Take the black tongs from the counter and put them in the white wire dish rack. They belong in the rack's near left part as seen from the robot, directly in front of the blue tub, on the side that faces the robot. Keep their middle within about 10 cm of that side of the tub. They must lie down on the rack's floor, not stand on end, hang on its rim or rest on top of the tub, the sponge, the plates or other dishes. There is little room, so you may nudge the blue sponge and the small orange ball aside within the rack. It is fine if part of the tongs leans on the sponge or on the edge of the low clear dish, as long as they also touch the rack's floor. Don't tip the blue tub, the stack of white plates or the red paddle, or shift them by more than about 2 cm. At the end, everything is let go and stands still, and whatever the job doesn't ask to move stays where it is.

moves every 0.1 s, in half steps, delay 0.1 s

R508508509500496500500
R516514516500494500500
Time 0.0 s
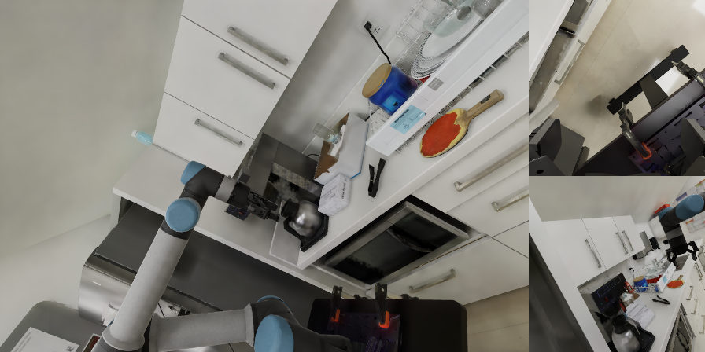C508 R419553445502600501508501400085

R536532536500486500500
R554548552499480502500
R579572578499470502495
R598588597499462502495
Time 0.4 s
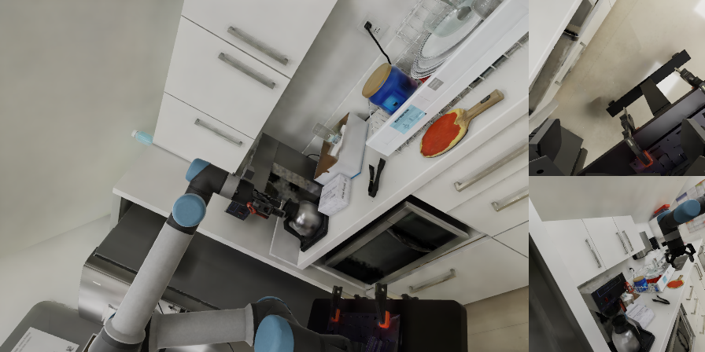C508 R424557449502600501514501401085

R612602612497456501492
R621612622497452501490
R625618628497452501494
R629620631497450501494
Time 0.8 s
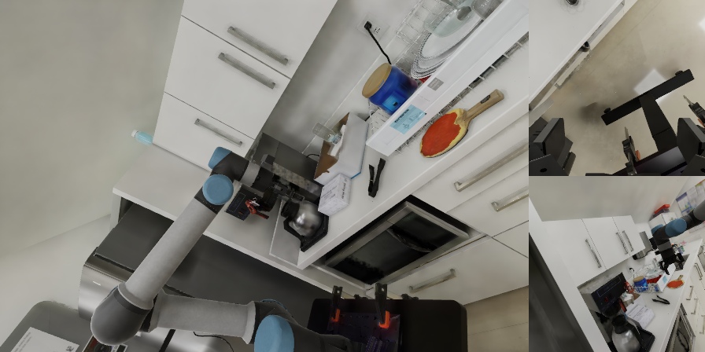C508 R438569462501600501531500405078

R630622631499450502494
R630624631499450502500
R627630628499452502495
R624636625499454502495
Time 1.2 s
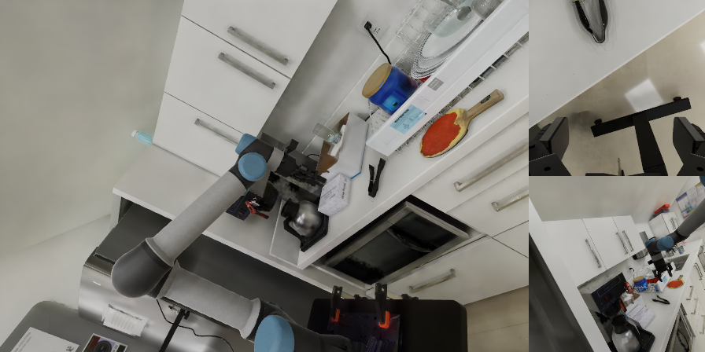C508 R454583478501600501550500413072

R616646618499460502500
R610654612497464501500
R590652594499474502500
R575646578500480500500
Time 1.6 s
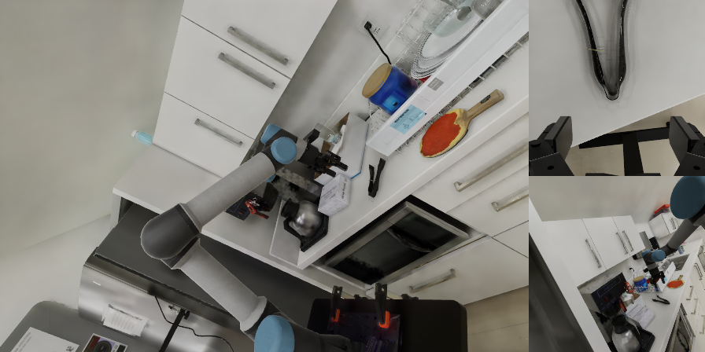C508 R468600492500600500563500423070

R555622557500488500500
R537600540500492500500
R523568527
R512544515
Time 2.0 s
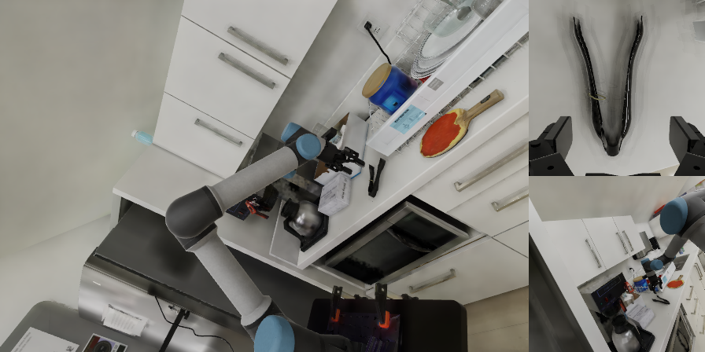C508 R475613499500600501567500426070

R504526508
R501514504
R499510502
R497506501
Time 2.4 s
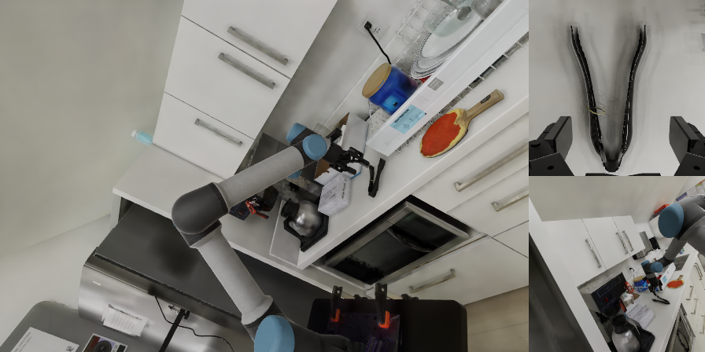C508 R476616499500600500567500426070

R497504501
R497504501
hold
hold
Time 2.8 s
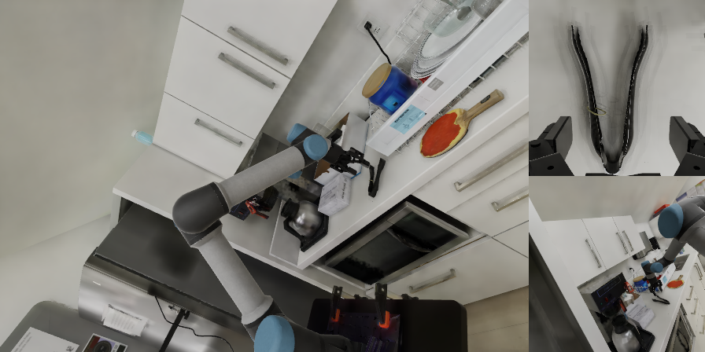C508 R476616500500600500568500426070

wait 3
R493508496
R486516493
R475540487
R466564482500498500500
R471576486
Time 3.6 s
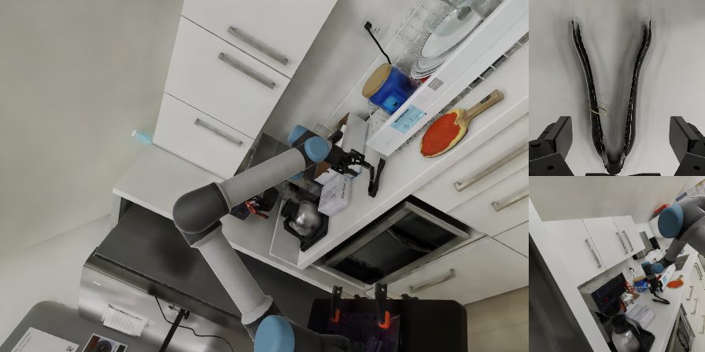C508 R474619499500600500568500427070

R477582488
R484576492
R489566494
R493548496
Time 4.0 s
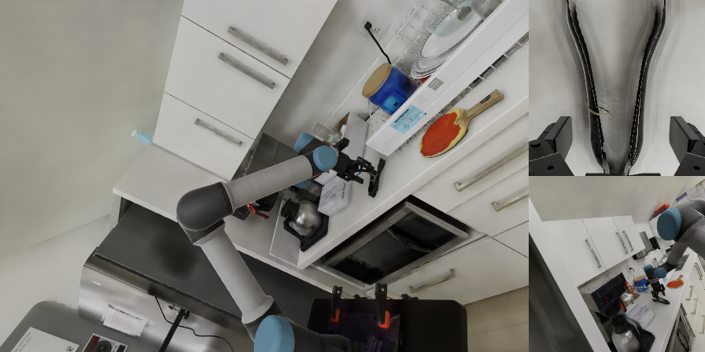C508 R472628498500600501568500427070

R495530496
R497518497
R497510497
R497506497
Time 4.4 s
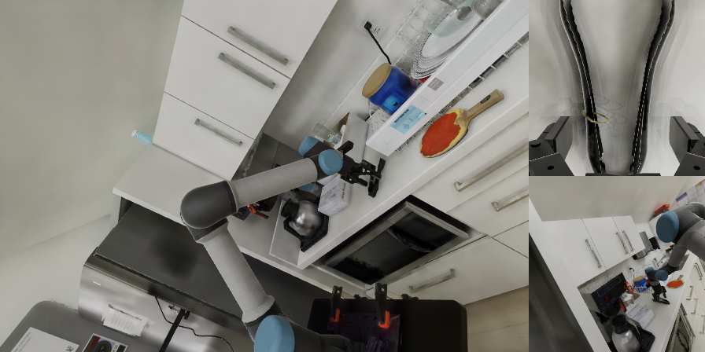C508 R472632498500600501568500427070

R497504497
R497504497
hold
hold
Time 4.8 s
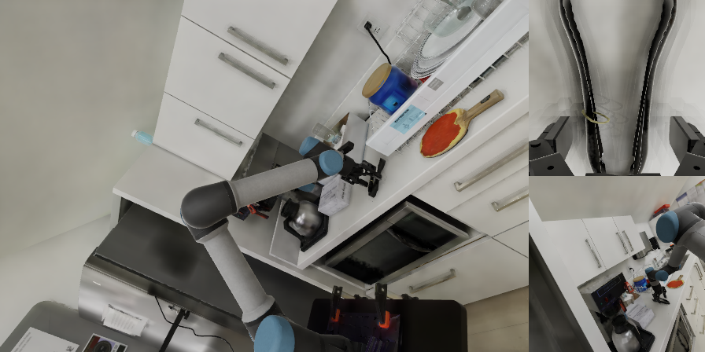C508 R471632497500600500568500427070

hold
hold
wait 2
R502498501500500500460
R502498501500500500460
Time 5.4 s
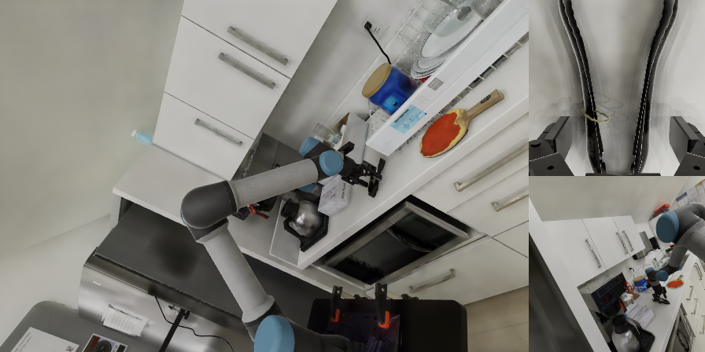C508 R471632497500600500568500427070

R502498501500500500460
hold
R502498501500500500460
R502498501500500500460
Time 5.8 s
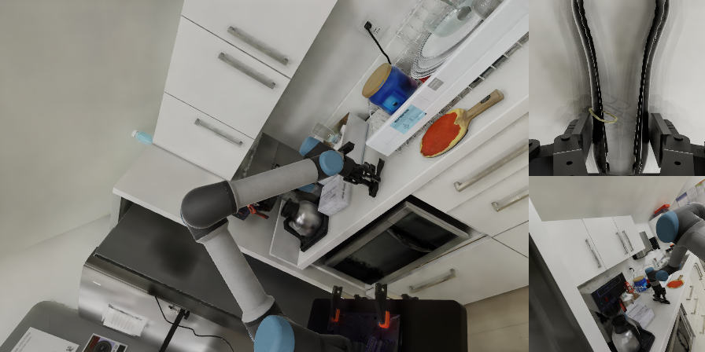C508 R471632497500600500569500427030

R502500501500500500470
R502500501500500500470
R500500500500500500475
R500500500500500500475
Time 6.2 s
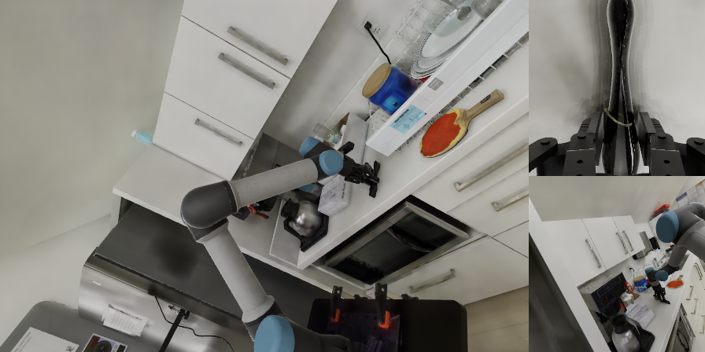C508 R471632497500600500569500427026

R500484500500500500475
R500470500
R504432501
R510398501
R530356506499496497490
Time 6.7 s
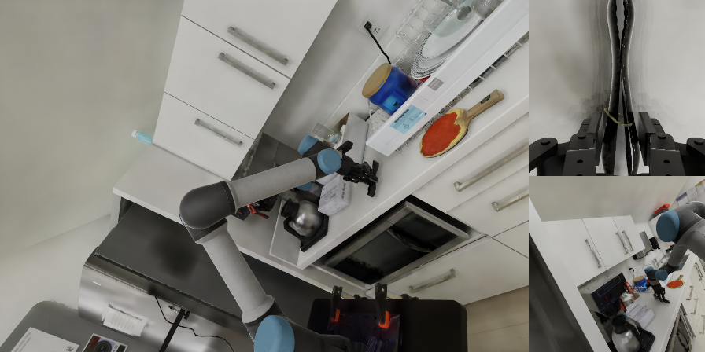C508 R471628497499600500569500427026

R548326508499492496490
R574312513500478494490
R594304515499466489490
R619330517500440483490
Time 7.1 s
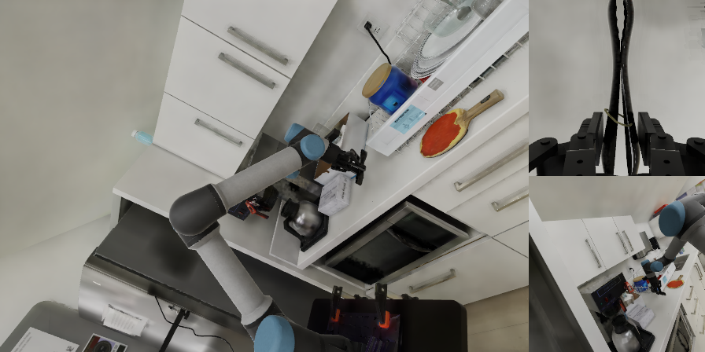C508 R478609499501600500572499431026

R639358520498418474490
R649400521498400470490
R653436523497388465490
R653466523497382465490
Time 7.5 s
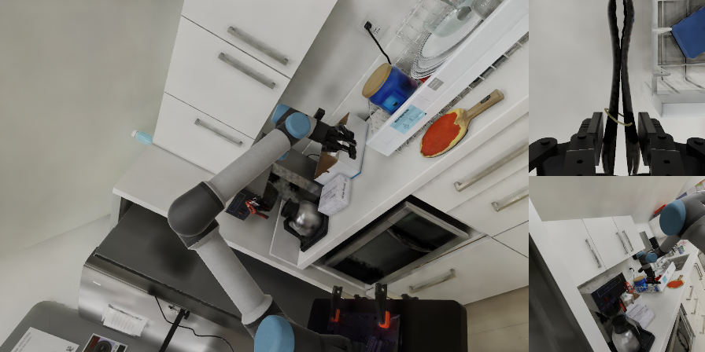C508 R494593501511599501591491460026

R651484522497378465490
R648494523498376463490
R648500523496376463490
R636502521497386465490
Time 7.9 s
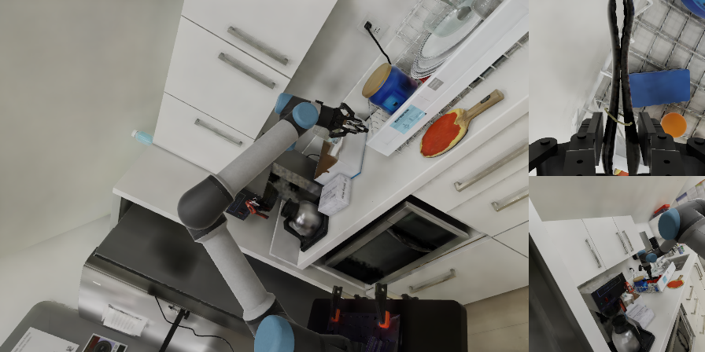C508 R512591504523597509597477509026

R626502520496394467490
R602502516498416474490
R580502513499432478490
R552502509498456487490
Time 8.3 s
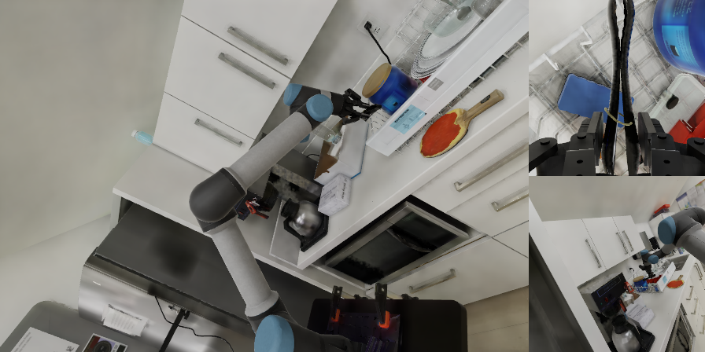C508 R526592506528594519581466547026

R532500505499474491490
R518500504499486496490
R510500501501494498490
R506500502
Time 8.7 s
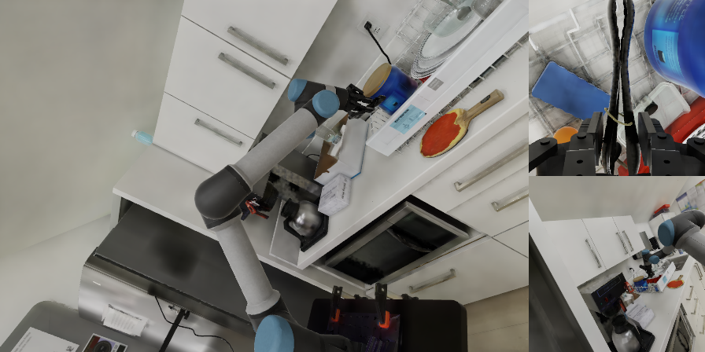C508 R530592507529593522574464556026

hold
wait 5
R511504504
R523510508
R549520517500498500490
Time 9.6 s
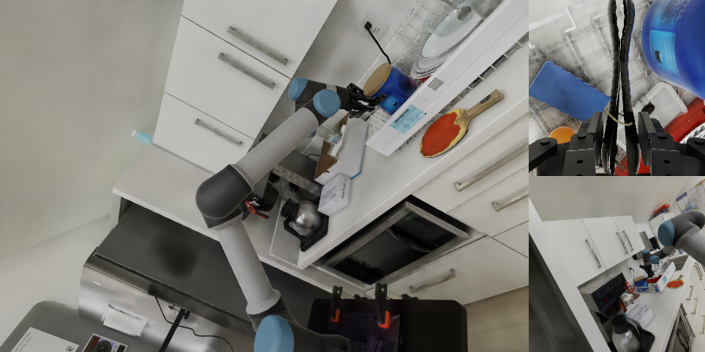C508 R531592507529593523574463556026

R570532524
R580554532500496500490
R584572537
R564596537
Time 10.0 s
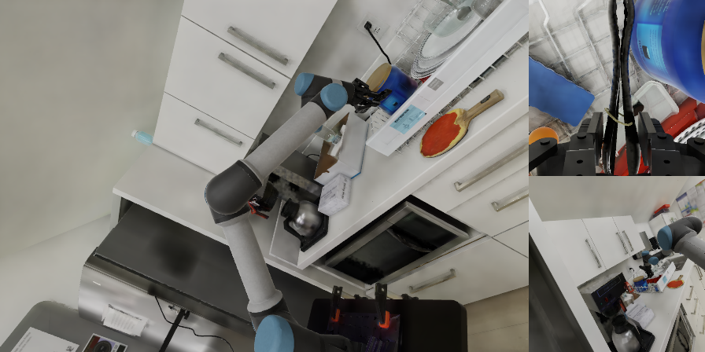C508 R539596511530593523573463557026

R542612538
R518624534
R502630532
R493616527
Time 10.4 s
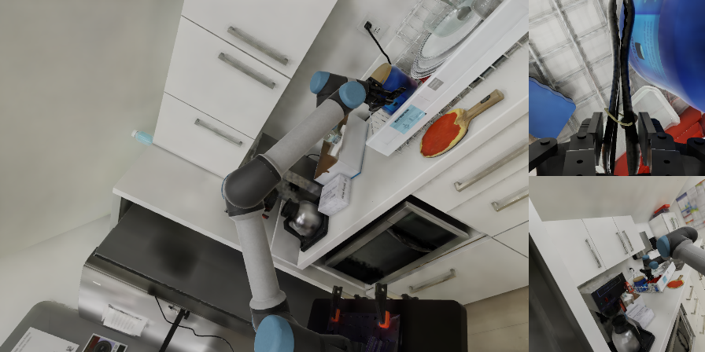C508 R545610514529593523573463557026

R489602520
R487586513
R487572508
R487562506
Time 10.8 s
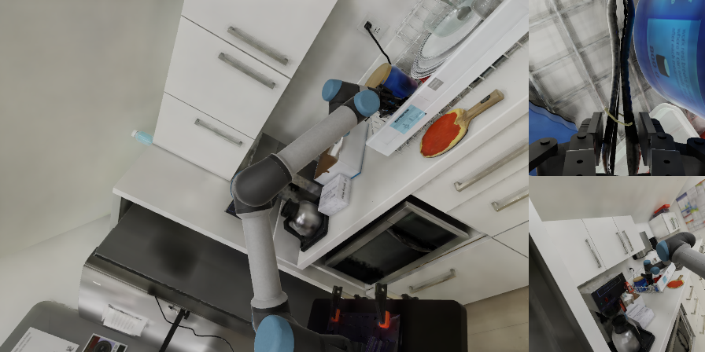C508 R544621516530593523573462557026

R488556504
R489542502
R490530503
R490518503
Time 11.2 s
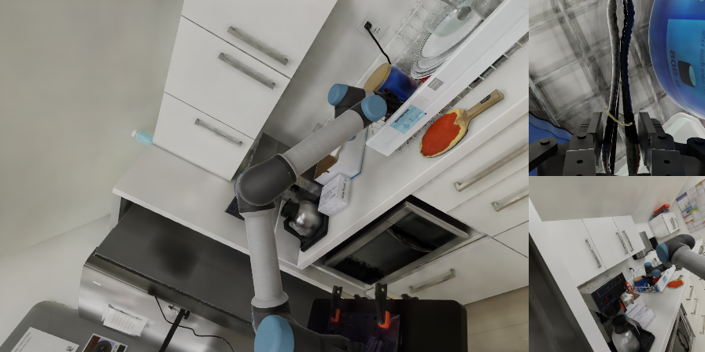C508 R544626516530593523573462557026

R492512504
R492510504
R491510501
R493508502
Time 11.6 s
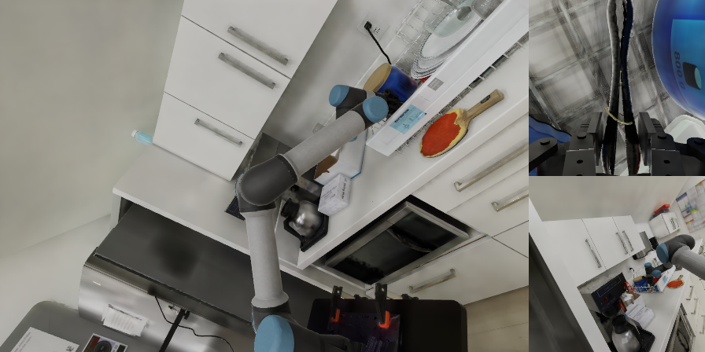C508 R544627517530593523573462557026

R493506502
R496504501
hold
hold
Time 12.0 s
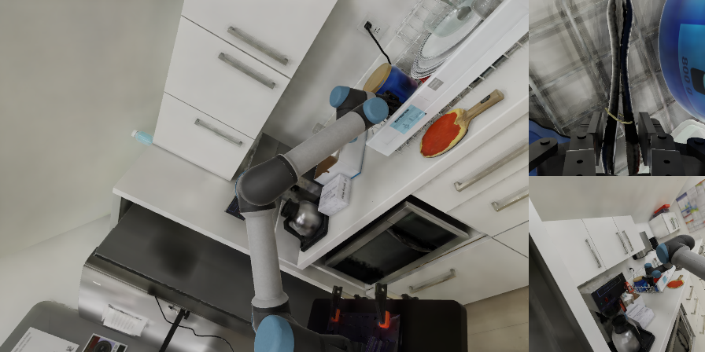C508 R543628517529593523573463558026

hold
R502496501
R502496501
R502496501
R502496501
R502496501
R502496501
R502496501
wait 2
R502498501501498498514
R500498500500498500514
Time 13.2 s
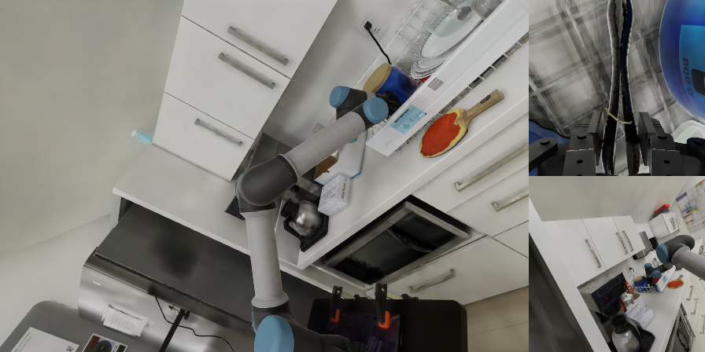C508 R543628517529593523573463558026

R500498500500498500530
R501498498500500500530
R501498498500500500527
R501498498500500500516
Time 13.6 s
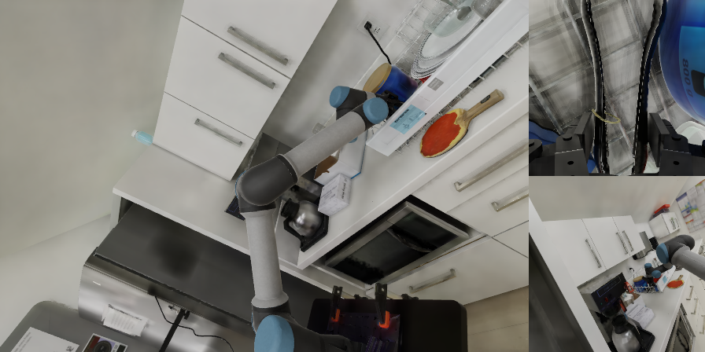C508 R543628517529593523572463558052

R496484494500500500505
R492470491
R481438483
R470412477
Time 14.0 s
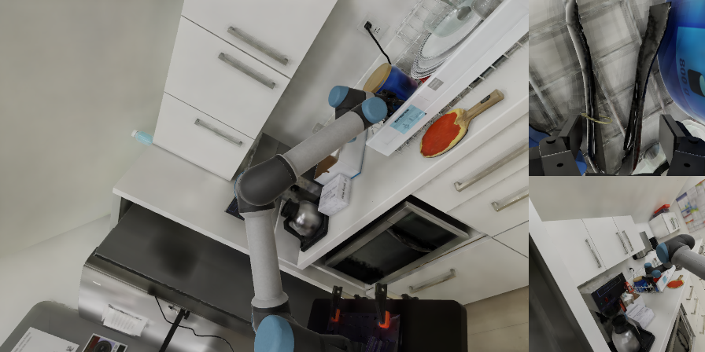C508 R542625517529593523572463558056

R457378471
R448354467
R444348466
R441350467
